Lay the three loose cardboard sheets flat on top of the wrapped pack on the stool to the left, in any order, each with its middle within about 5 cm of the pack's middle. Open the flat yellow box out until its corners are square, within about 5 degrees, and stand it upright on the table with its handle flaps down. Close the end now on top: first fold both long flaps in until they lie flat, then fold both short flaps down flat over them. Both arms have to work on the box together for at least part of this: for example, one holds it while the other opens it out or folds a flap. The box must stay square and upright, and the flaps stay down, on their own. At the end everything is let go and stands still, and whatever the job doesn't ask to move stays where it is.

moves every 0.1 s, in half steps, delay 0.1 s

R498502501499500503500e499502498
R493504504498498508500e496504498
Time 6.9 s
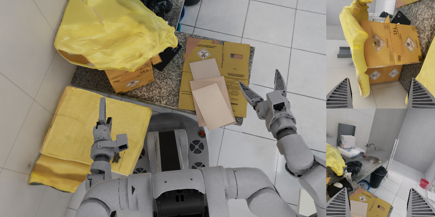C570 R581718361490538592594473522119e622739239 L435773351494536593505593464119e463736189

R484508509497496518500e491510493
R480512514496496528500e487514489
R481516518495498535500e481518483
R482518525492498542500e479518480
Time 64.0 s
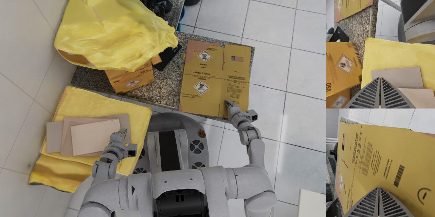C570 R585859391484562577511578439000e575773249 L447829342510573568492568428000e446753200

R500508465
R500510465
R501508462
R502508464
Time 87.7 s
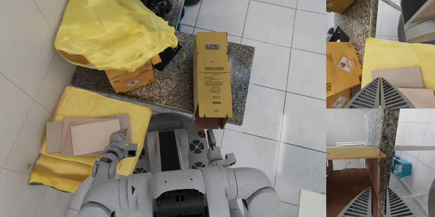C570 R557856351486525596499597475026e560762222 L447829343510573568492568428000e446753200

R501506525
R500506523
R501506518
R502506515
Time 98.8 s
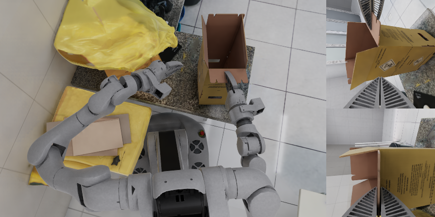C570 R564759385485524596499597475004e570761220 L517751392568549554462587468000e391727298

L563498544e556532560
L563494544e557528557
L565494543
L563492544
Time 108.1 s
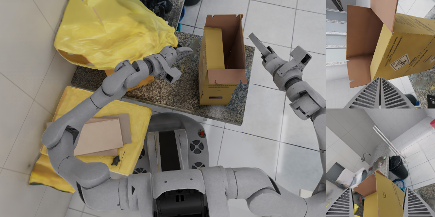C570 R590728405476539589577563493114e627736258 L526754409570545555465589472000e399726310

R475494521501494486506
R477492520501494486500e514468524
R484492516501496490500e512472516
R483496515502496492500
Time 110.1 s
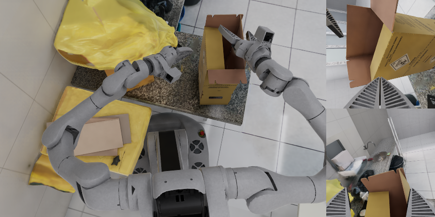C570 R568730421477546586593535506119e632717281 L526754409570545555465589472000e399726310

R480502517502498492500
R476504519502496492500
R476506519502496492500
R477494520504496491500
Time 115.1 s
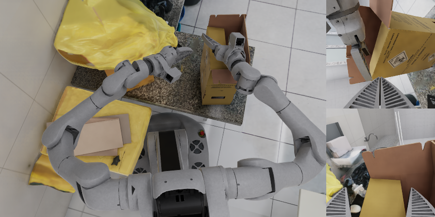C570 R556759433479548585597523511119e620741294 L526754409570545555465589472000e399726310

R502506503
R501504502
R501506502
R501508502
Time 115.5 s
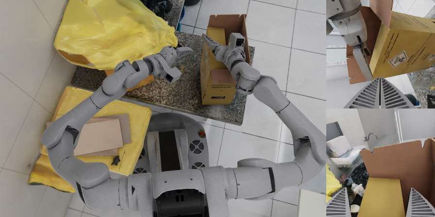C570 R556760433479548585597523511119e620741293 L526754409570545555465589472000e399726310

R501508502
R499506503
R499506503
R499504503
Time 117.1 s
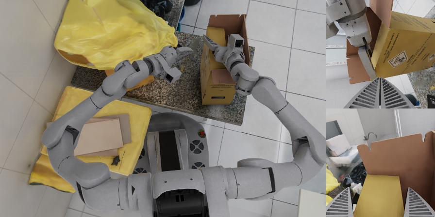C570 R557763434479548585597523511107e620742293 L526754409571545555465589472000e399726310

R500500500500500500495
R500500500500500500495
R500500500500500500495
R500500500500500500495
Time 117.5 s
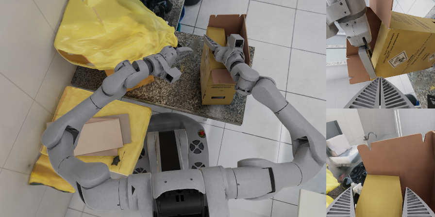C570 R557763434479548585597523511099e620742293 L526754409571545555465589472000e399726310

R500500500500500500495
R500500500500500500495
R500500500500500500495
R500500500500500500495
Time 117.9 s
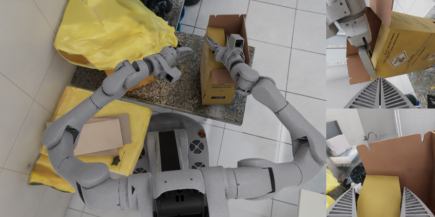C570 R557763434479548585597523511091e620742293 L526754409571545555465589472000e399726310

R500500500500500500495
R500500500500500500495
R500500500500500500495
R500500500500500500495
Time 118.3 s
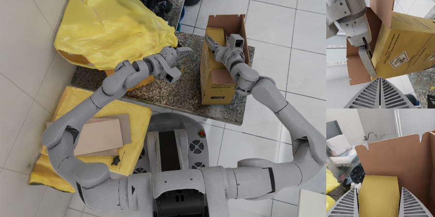C570 R557763434479548585597523511086e620742293 L526754409571545555465589472000e399726310

R500500500500500500495
R500500500500500500495
R500500500500500500508
hold
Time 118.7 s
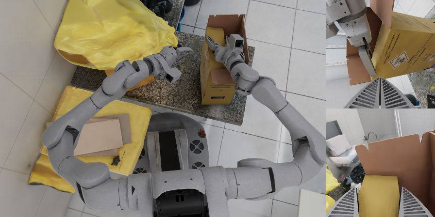C570 R557763434479548585597523511085e620742293 L526754409571545555465589472000e399726310

hold
hold
R500498500500500493500
R502496499499500487500
R502494499499500482500
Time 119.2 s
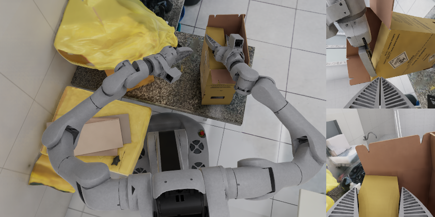C570 R557762434481549585598519511085e619742295 L526754409571545555465589472000e399726310

R503492501500500481500
R502492499499500479500
R503494498499500479500
R502494499500498484500
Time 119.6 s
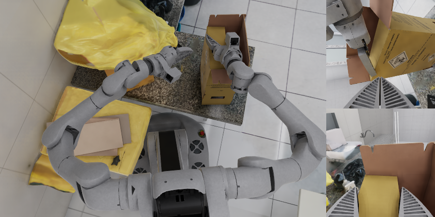C570 R558761434489551585599506510085e618741299 L526754409571545555465589472000e399726310

R499496498500498488500
R499498498500500493500
hold
hold
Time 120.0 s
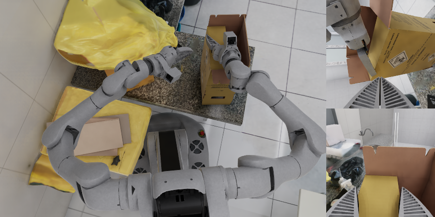C570 R558760434491551585599501510085e617740301 L526754409571545555465589472000e399726310

hold
hold
R500502500499500498526
R500502500499500498526
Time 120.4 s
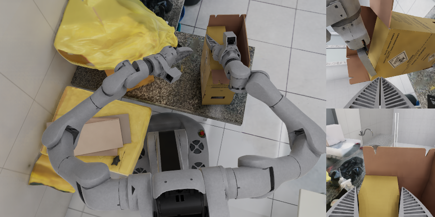C570 R558761434491551585599500511095e617741301 L526754409571545555465589472000e399726310

R500500500500500500515
hold
hold
hold
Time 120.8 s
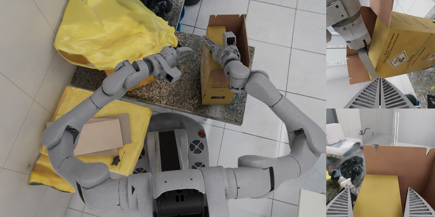C570 R558761434491552585599500511109e617740301 L526754409571545555465589472000e399726310

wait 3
R502486499
R501476497
R500468496
R499468494
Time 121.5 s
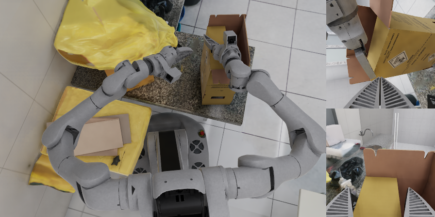C570 R558757434491552585599501510109e618739302 L526754409571545555465589472000e399726310

R499470494
R503472494500498500460e514474501
R506470494500496500460e520470498
R510466497502498499460
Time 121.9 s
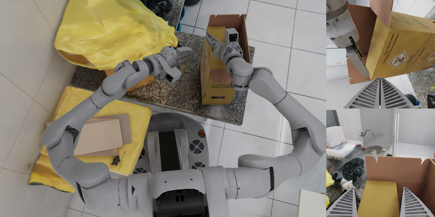C570 R558752433490552585599501511065e619736303 L526754409571545555465589472000e399726310

R507468496502498499460
R505472492500496500460
R503482494500496500467
R508486493499496498483 L504504502
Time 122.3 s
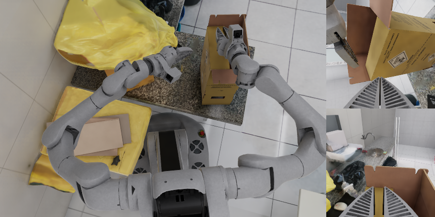C570 R560746432488550586599501513001e622731302 L526754409571545555465589472000e399727310

R510484494499494498500 L505506504
R516480495502494499500 L508508505
R519484493500494500500 L508506505
R518488492498494501500e501506490 L509506507
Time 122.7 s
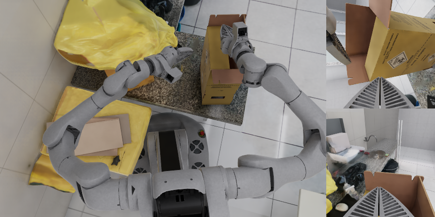C570 R562740432484549586598501517000e624728300 L527755409571545554465589471000e400727311

R519486493497496499500e494520497 L507506508
R514496492497494499500 L509504507
R509492495 L506502506
R517498493499494498500e494518494 L506502506502500499500
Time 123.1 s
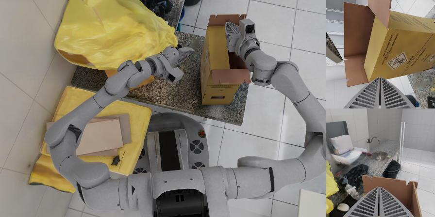C570 R564736431481549585598501521000e624729299 L529756410571545554465589471000e401728311

R522490494500492500500e491524496 L506506506
R521498492498492501500 L509508504
R521498492498492501500 L509508504
R523492491500492500500 L509508507
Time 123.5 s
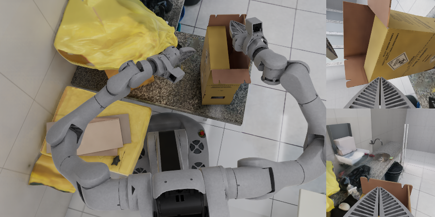C570 R568732430476547585596501527000e624731297 L530757411571545554465589472000e402728312

R524494493500492500500e495514496 L507508508501500497500
R523496491500492500500e496512498 L509506507
R524500490498490501500 L508510505
R527508491498488501500 L510510506
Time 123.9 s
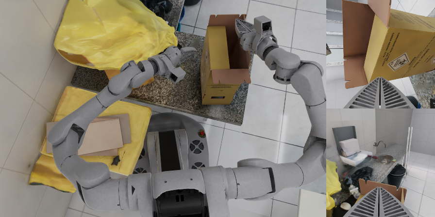C570 R573728429470546584594501533000e624732295 L531759412571544555466590472000e403729313

R532512491500488500500 L510510506
R529512490501488502500 L510508506
R528514488499488503500 L511506507
R527514491498490501500e509494476 L510506508502498499500
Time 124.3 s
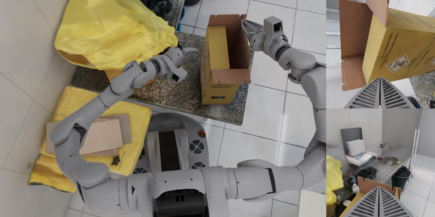C570 R578728427462544581591501542000e625733292 L533761413571544555466590472000e405730314

R528510493500490500500e510492478 L509506507
R531510493500488500500 L509510507
R530512492501488502500 L509510507
R531510493501490502500 L510508508
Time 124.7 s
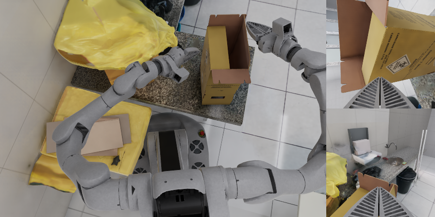C570 R583729426455543578587501549000e627732288 L535762414571543555467590472000e406731314

R530512492501488502500 L510508508502500499500
R529508494503490501500 L509506507
R526514496503492501500 L508508505
R523520496501490502500 L510510506
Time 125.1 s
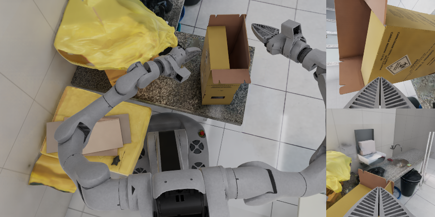C570 R588731424449542575583500556000e627731285 L537763415571543556467590473000e408732315

R526522496501490502500 L512510505
R526524496501490502500e495512503 L512506505
R523524496503490501500e494512506 L510506506
R521514497503492501500 L509506507
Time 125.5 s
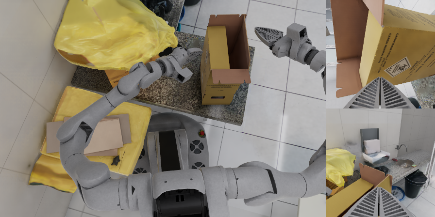C570 R592735423443540571578500562000e627732284 L539765415572543555467590473000e409733316

R512518500 L509504504
R504522502 L509502504e509512499
R499522503 L506502503e508512498
R499522503 L506506499
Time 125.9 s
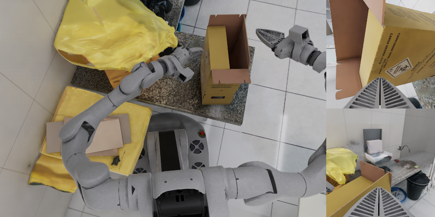C570 R593738423441540570577500564000e627734285 L540766416572542556467591473000e411734316

R501522502e490518503 L504506500
R499520503e490518503 L504506502
R494514501 L504506502
R496514500 L504504500
